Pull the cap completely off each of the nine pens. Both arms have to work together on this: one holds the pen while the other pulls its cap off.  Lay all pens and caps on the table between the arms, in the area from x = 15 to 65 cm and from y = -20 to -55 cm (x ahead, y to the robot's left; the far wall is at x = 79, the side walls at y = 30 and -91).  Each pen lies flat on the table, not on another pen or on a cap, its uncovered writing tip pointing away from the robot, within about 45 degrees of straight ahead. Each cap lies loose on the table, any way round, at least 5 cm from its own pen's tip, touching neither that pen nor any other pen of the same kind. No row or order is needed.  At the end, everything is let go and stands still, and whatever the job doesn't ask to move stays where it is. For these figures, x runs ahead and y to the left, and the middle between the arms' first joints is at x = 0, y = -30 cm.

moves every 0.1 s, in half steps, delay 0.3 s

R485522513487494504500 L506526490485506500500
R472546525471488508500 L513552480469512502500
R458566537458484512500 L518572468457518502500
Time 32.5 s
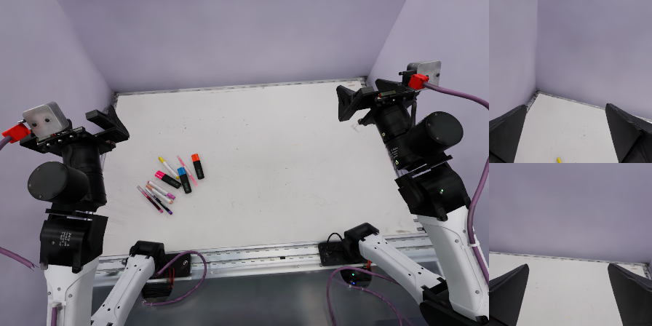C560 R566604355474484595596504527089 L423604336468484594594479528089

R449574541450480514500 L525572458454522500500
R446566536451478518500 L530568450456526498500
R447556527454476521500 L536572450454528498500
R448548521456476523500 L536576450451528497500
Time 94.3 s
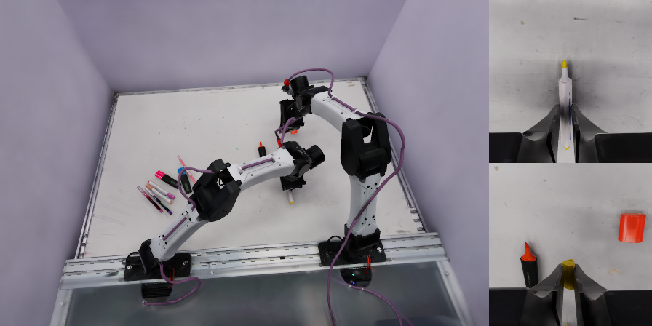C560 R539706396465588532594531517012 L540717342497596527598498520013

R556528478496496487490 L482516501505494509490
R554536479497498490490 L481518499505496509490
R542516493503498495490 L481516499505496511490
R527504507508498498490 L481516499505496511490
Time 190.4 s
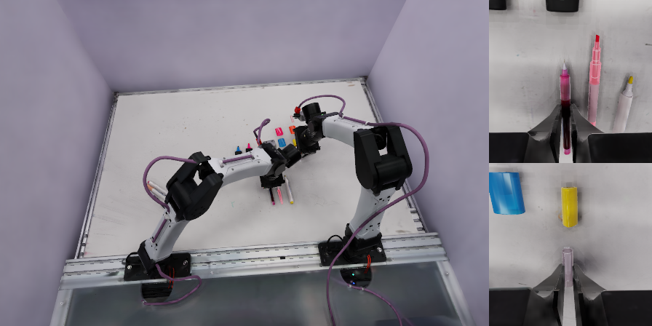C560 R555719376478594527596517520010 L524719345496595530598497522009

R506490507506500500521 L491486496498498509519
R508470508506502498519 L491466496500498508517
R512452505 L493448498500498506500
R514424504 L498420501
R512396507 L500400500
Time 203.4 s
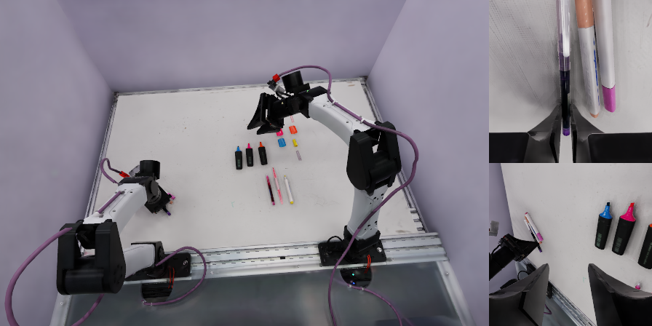C560 R509681380424562519564576512045 L430719326477595520565499576009

L517424516
L534436511
L558438523500506492492
L570442536506512486492
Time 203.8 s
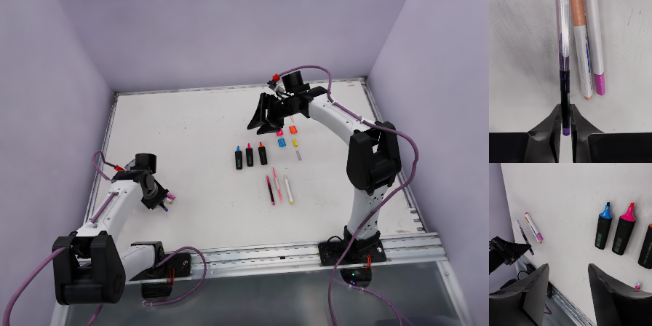C560 R509681380424562519564576512045 L430710327477595521565498576009

L575454537507514479492
L583460537507518473492
L591462543510520468492
L596462548514522467492
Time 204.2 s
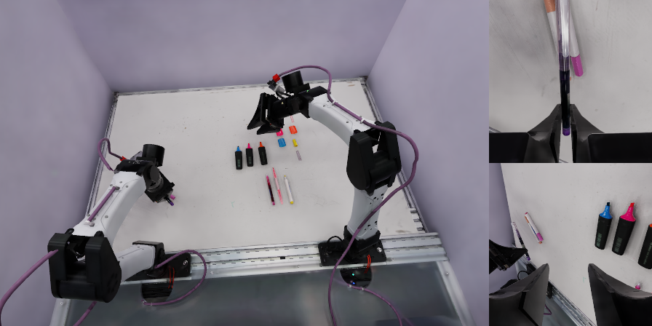C560 R509681380424562519564576512045 L438703330482596522568496573009

L600464553517524466492
L604462560521524465492
L580464555519516472492
L581462558521516471492
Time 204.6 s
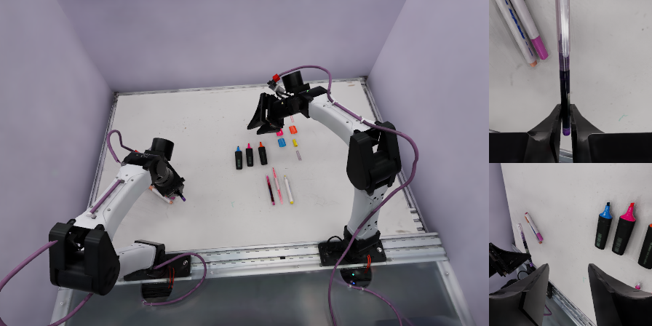C560 R509681380424562519564576512045 L449700333496597523574487566009

L586460561525518470492
L575462554522516475492
L585460557525518472492
L590458562527518470492
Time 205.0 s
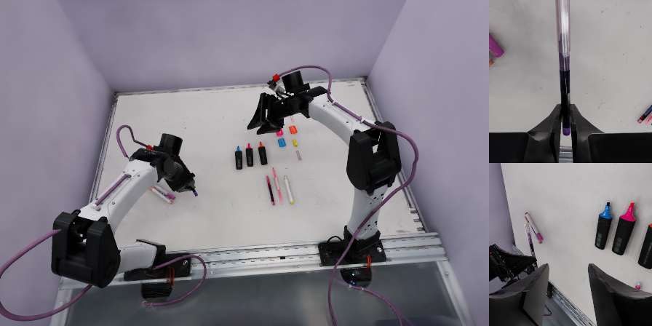C560 R509681380424562519564576512045 L459699337509596527578476558009

L578458555523514473492
L587456559525516470492
L593454563529518469492
L582454556525516472492
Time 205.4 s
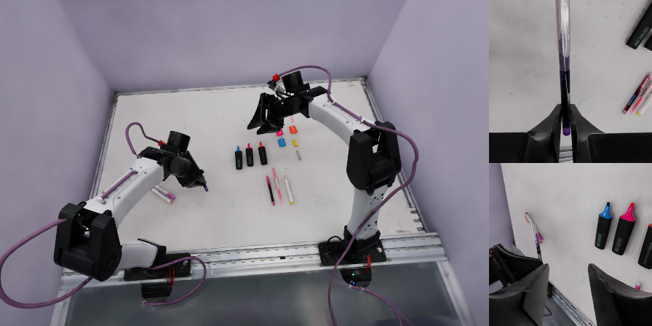C560 R509681380424562519564576512045 L468699341521593531579465550009

L589454558529518471492
L596452560531518469492
L584452555529516471492
R487514497 L593452557529516469492
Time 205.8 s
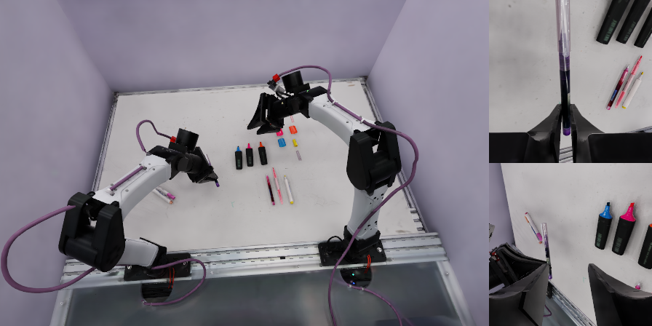C560 R509681380424562519564576512045 L477698345532589534579456543009

R474524495 L593448559530516467492
R474526495 L586450555529516471492
R467536495 L585450551526512474492
R466544491 L579448551523508479492
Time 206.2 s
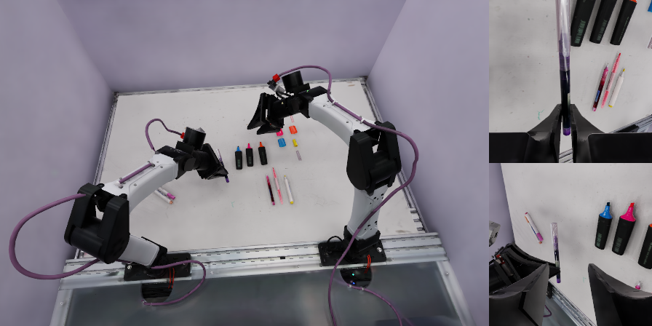C560 R509681380423561519564576512045 L486698350542583537577446534009

R467548493 L578446549520506482492
R470550496 L571450545518504484492
R473550501498504494500 L547454535515504487492
R476552503498504494500 L528458525514502490492
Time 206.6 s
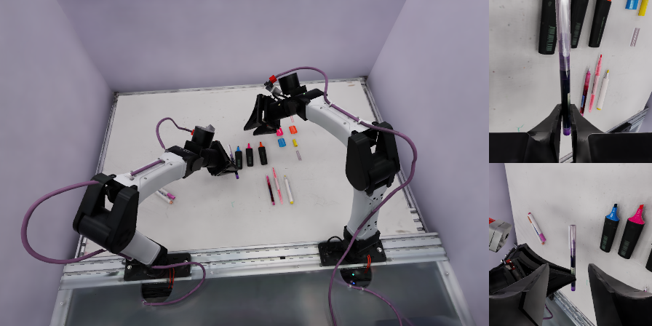C560 R506682379422560519562577513045 L495698353549578539575439528009

R478556502498504494500 L517458522514502492492
R479558500498504492500 L512460520514502492492
R479558500498504492500 L509460518513502494492
R479556500498504494500 L507460517513502494492
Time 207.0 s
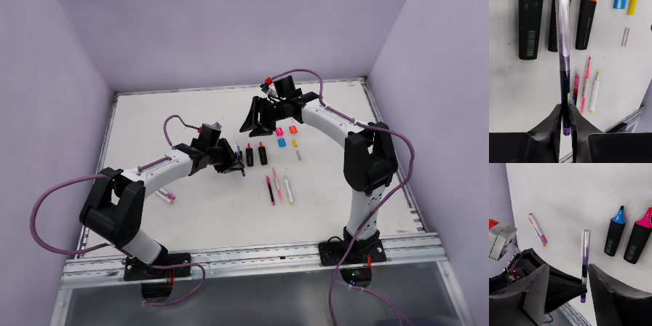C560 R503683378422559519562577514045 L499698355551577539574438526009

R483552499496504495500 L506462515513502494492
R487550499496504495500 L506462515513502494492
R490544503496502495500 L508462514513502494492
R492542502498502494500 L508462514513502494492
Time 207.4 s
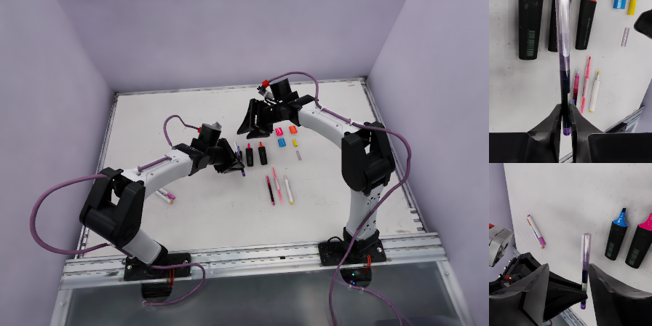C560 R501686378422560520562577514045 L499698355551577539574438526009

R492542500496502493500 L508462514513502494492
R492540500498502492500 L508462514513502494492
R492540500498502494500 L508460514513502494492
R492540500498502494500 L508462514513502494492
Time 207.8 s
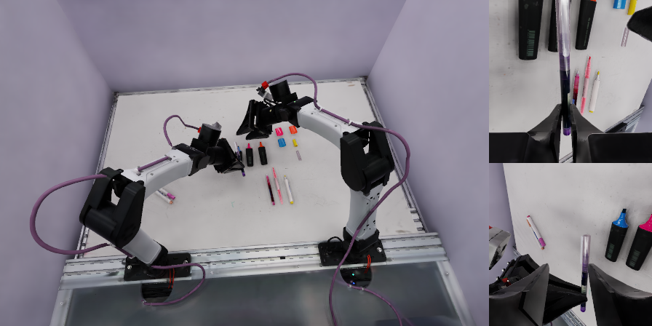C560 R500686378422559520562577514045 L499698355551577539574438526009

R492540500498502494500 L508466514511502495492
R494540500496502495500 L508472512509502495492
R494540500496502493500 L508474512509502495492
R494540500496502493500 L508474512509502495492
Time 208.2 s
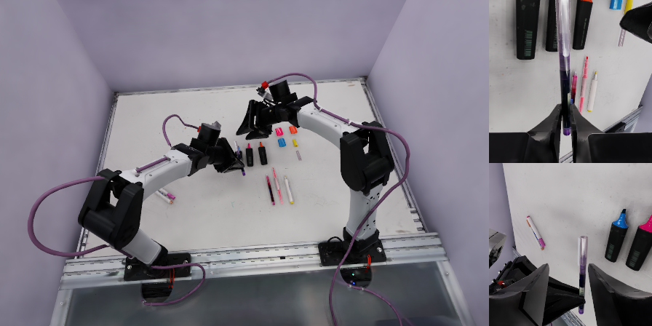C560 R500687378422559520562577514045 L499697355551576540573437525009

R494540500496502493500 L508474512509502495492
R494540500496502493500 L508474512509502495492
R494538500496502495500 L508474512509504495492
R494534500496502495500 L508474512509504495492
R496522499 L510478512507502496492
R498512501 L509482510507502496492
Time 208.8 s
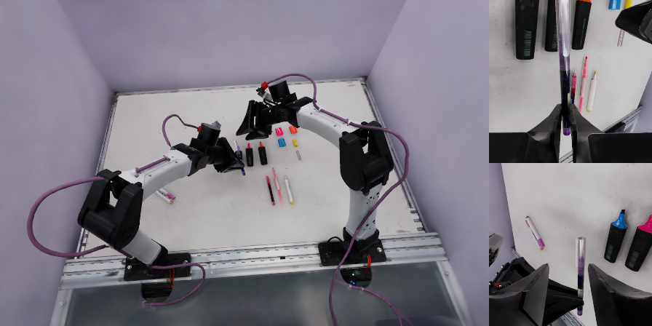C560 R500688378423560520563577513045 L499696355552576540573437525009

R498510501 L507482509505502496492
R498510501 L507484509505502496492
R498510501 L507484509505502496492
R498510499 L506484507505502496492
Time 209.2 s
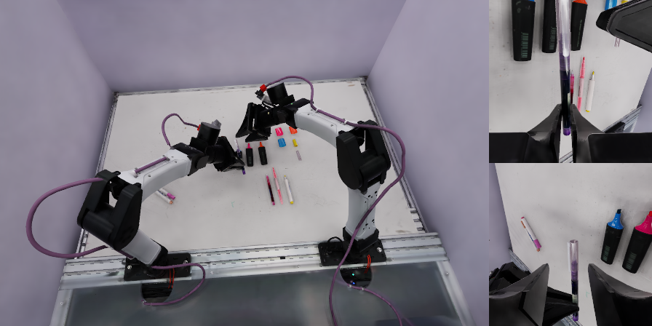C560 R499690378424562519564576512045 L499695356552575541573436524009

R499510498 L506484507505502496492
R499506498 L506484507505502496492
R500504500 L506484507505502496492
L506484507505502496492
L506486507
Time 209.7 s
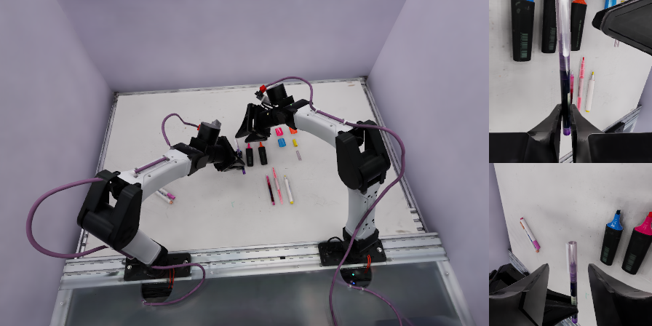C560 R499691378424562520564576512045 L499695356552575541573436524009

L506488507
L505494505
L502498501
hold
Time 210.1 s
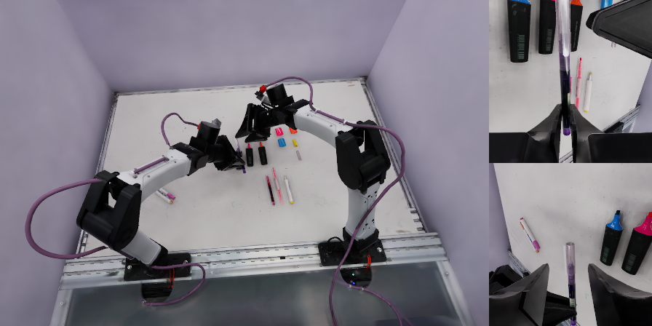C560 R499691378424562520564576512045 L500694356553574542573435522009

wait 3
R492508500
R483512499
R476520496
R472524495
R481516499502500499460
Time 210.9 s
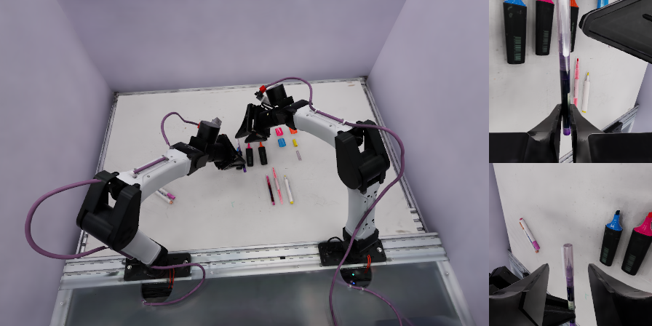C560 R499692378424562520565576512045 L500693357553573543572434522009

R488506503502502501460
R498498507502502501468
R500494508502502501488
R502496506502502501488
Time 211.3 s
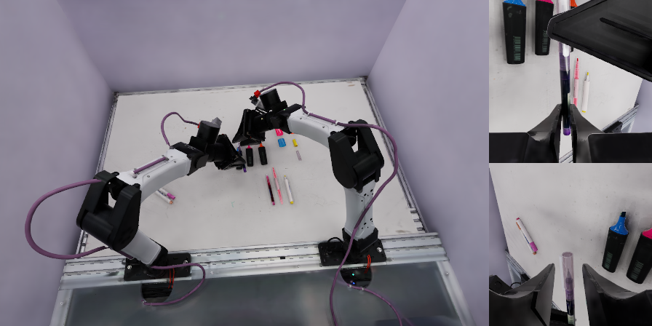C560 R495696377424563518565575512023 L500693357554573543572434522009

R502496506502502501488
R503488526509506502490 L503508482494504500492
R506480544517510501490 L508516462485510500492
R508470566526514503490 L510524441477514500492
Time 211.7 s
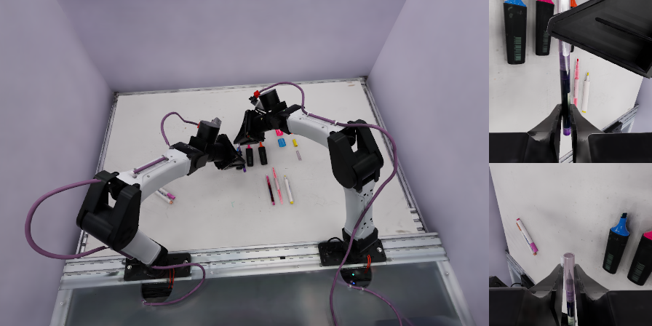C560 R494696377424562519565575512013 L500693357553573543572434522009

R510458587535520505490 L513530420469520500492
R511446607541524507490 L517536398460524499492
R512434623550528509490 L519542374452530499492
R517420643559534510490 L519546353443534497492
R516418631553530512490 L516544365448530500492
R516416608545524512490 L501542385455522502492
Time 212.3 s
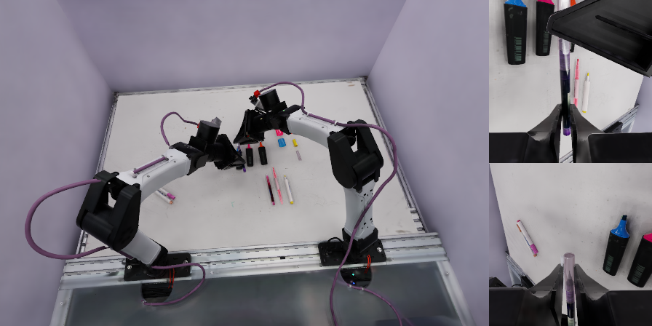C560 R494696378424562521565575512013 L500693356554573541572434522009

R501428599532514510490 L493536408466512505492
R492436606525510508490 L496534410472510506492
R514456579515506496490 L510530425483504521492
R545484535507504481490 L523526440492500538492
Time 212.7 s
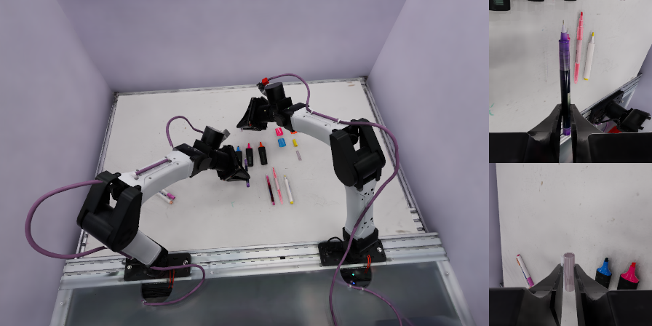C560 R497692393428554542566573518013 L504695342561577520573436523009

R577506493498502469490 L532532464498494552492
R586506474496500464490 L531534491504488559492
R589500463497498461490 L517558510506482565492
R593492453499496461490 L501580510503480572492
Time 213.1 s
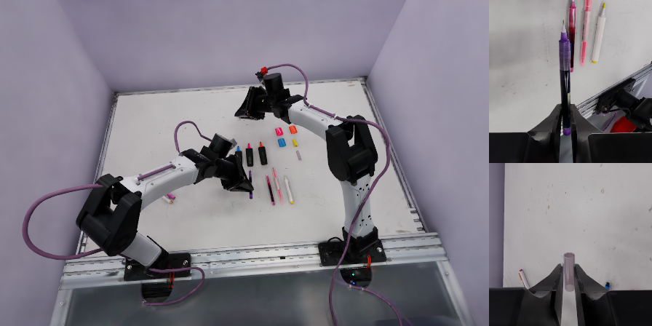C560 R496690402429553547567572521013 L508696333557581514579442519009

R592492451499494461490 L487590504505482576492
R594498451497494459490 L480588503508482574492
R594506451495496460490 L469586500510484574492
R594512449494496458490 L462586498512484573492
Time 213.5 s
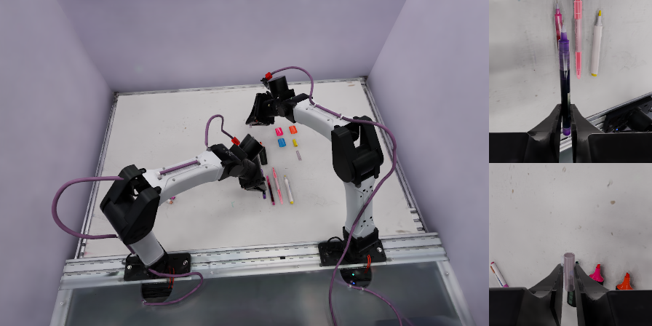C560 R507695397439566543578560518013 L518699334537591521590459517009

R594514449494494458490 L456578498508486560492
R592514449494494458490 L453568495505486546492
R590516452493494460490 L450554493503488534492
R590520452493494458490 L459542495503490526492
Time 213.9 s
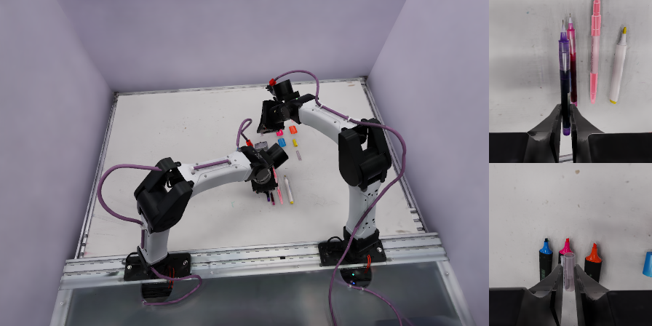C560 R518699390451578538587546518013 L521709336511596527597484517009

R587524455493494458490 L465540493500492523492
R586528457493494458490 L468544488500494521492
R566510469496496470490 L470542488498494521492
R556512476499498482490 L470538488499494519492
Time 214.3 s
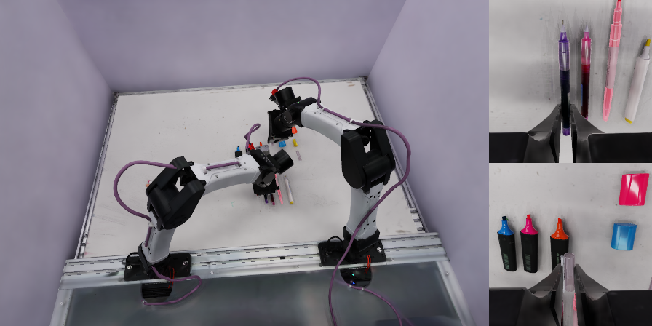C560 R528705383465588533593530519013 L519714336502595530598492520009

R547514483501498489490 L470538488499494519492
R542518486504498493490 L471536487499494519492
R531500500507498496490 L471536487499494519492
R520490513512500499490 L471536485499494519492
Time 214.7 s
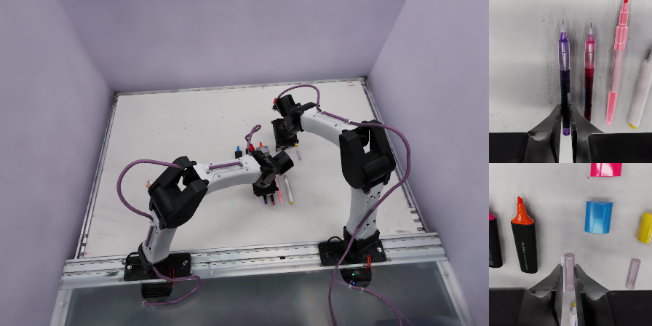C560 R535712378476593528596519519013 L519716337500595530598494520009

R514488519513500501490 L471534485499494517492
R515492517511500501490 L471532487499494517492
R514494513508500500490 L470532488499496517492
R514494513508500500490 L469534486499496519492
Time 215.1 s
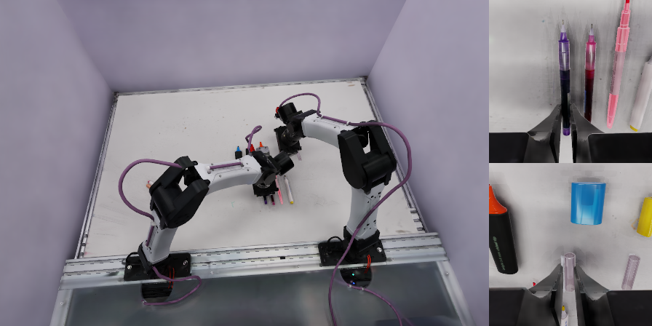C560 R538718375478594526597517520013 L519717337499595530598494520009

R515500510506500500490 L469534486499496519492
R517506508506500498490 L467536486497494519492
R517508508 L467536484497494519492
R516508506 L467536484497496519492
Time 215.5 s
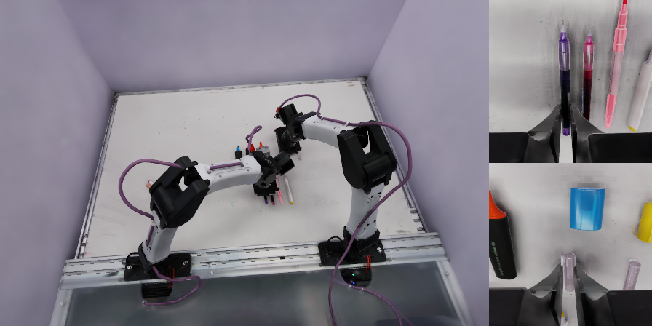C560 R538719375477593528596517520013 L519716337500595530598494520009

R518508505 L467534486499496519492
R518508503 L467532486499496517492
R519510503 L467532486499496517492
R519510501 L467532484497496519492
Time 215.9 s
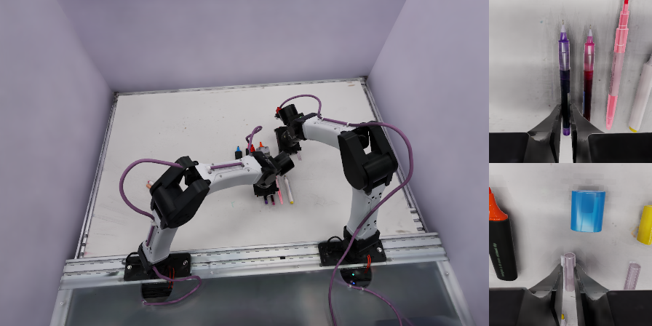C560 R538719376477593529596518520013 L519717337500595530598494520009

R519508501 L464534483497496519492
R521510500 L464534483497496519492
R521510500 L464534483497496519492
R521510500 L464532483497496519492
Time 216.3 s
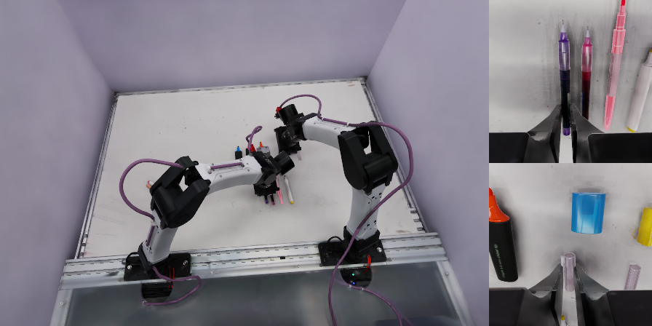C560 R538719376476592530596518520013 L519717337500595531598493520009

R521510500 L464534483497496519492
R521510500 L466532483497496518492
R521510500 L466530483497496518492
R521510500 L466530483497496518492
R521510500 L466530483495496518492
R521510500 L468528482494496516492
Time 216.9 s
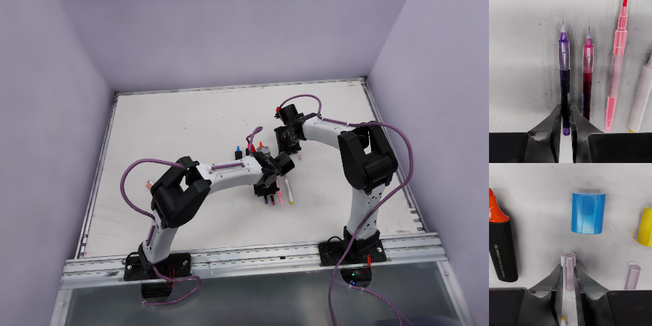C560 R538719376476592530596518520013 L519717337499595531598494520009

R521510500 L468528482494496516492
R521510500 L468526482496496516492
R520510498 L468526482496496516492
R520510498 L468526482496496516492
R520510498 L468526482496496516492
R521510500 L468526482496496516492
R520508498 L471524485496496514492
R520510498 L478518489497498511492
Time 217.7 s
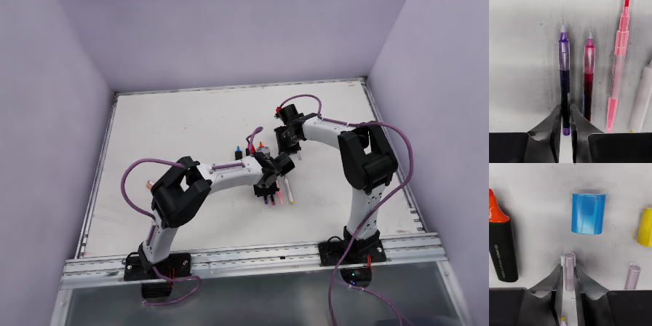C560 R538719376476592530596518520013 L519718337498595531598495521009

R521508500 L481516491496498509492
R521510500 L481516491496498509492
R516502500 L486506494496500509492
R510496499 L491496496496500509492
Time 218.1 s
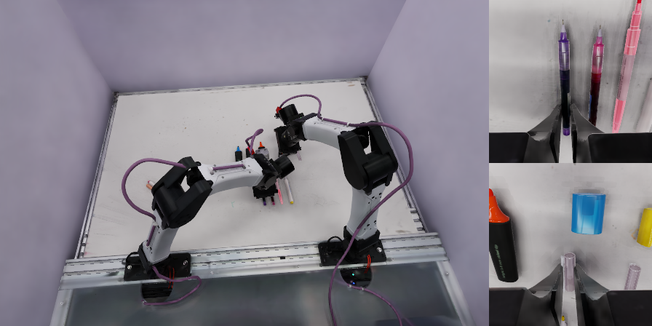C560 R538719376476592530596518520013 L518719336496595531597497522009

R510492499499500496518 L491492496496500509519
R513488501499500496518 L493488498496500509519
R515468502499500496516 L498468499497500505517
R519452501498502492500 L505448503
